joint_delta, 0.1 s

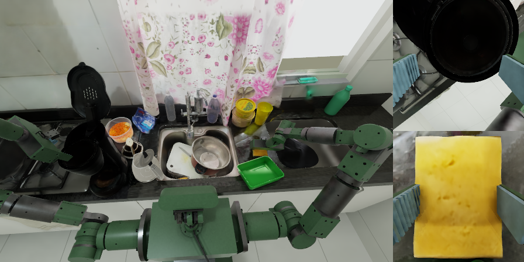R joints 62 70 -73 -113 116 32 62, 432 -414 245, 42 -6 -91, -14 -99 0, 71. L joints -81 38 9 -98 -137 124 -14, 255 470 598, 31 2 -95, -65 -73 -22, 86. Camera -118 -23 1122, 63 -2 -78, -5 -100 -2

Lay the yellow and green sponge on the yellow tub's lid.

R495480534532507536465495
